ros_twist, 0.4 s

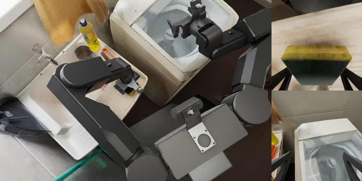R 538 -213 536, 93 3 -37, 5 -100 4, 99. L 468 75 225, -12 -5 -99, -32 95 -1, 88. Base. Camera 221 171 1127, 22 -12 -97, -49 -87 0

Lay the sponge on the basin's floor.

right_twist: {linear: {x: 0.000, y: 0.000, z: 0.000}, angular: {x: 0.00, y: 0.00, z: 0.00}}
right_gripper: {position: 0.099}
left_twist: {linear: {x: 0.006, y: 0.001, z: -0.003}, angular: {x: 0.01, y: -0.04, z: 0.00}}
left_gripper: {position: 0.076}
cmd_vel: {linear: {x: 0.000, y: 0.000}, angular: {z: 0.000}}
